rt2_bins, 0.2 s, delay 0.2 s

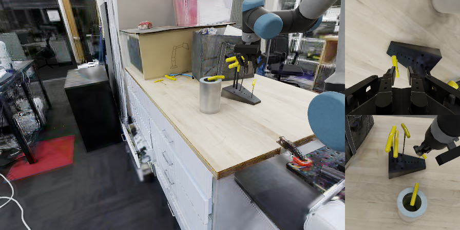R 569 -109 176, 17 -28 -95, 86 51 0, 25. Camera -100 571 440, 82 -33 -48, -40 -91 -7

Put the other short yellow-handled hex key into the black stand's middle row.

0 135 150 132 127 130 104 181
